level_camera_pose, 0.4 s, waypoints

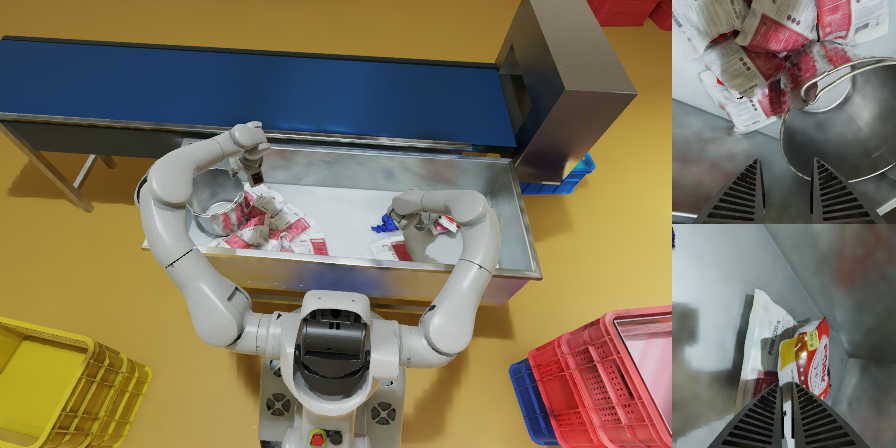R 418 1200 775, 58 70 41, 58 -71 40, 9. L -334 1020 850, -36 86 37, -86 -14 -50, 48. Camera 1285, 1 85 53, 100 -1 0
R605800444558570541558429540009 L417755463464586537414486450048

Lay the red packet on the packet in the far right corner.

R603806443557571541558430541007 L417755462465586537414486450050
